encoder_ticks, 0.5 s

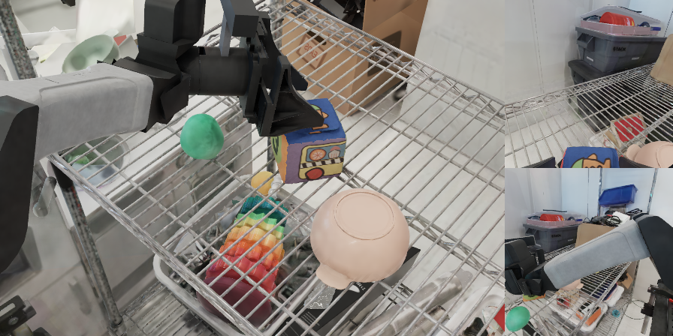R joints 21 165 134 13 54 10, 676 117 103, 81 -56 -18, -56 -83 8, 73. Camera 235 -228 605, 47 47 -75, 71 -71 0
2287,3929,3576,2199,2668,2160,73

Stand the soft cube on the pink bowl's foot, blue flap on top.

2287,3953,3571,2200,2656,2158,74
